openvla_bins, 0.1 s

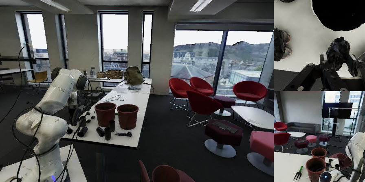R -629 323 1325, -5 98 19, 8 19 -98, 37. Camera 735, 3 -96 -28

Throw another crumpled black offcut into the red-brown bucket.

138 126 118 129 131 128 0
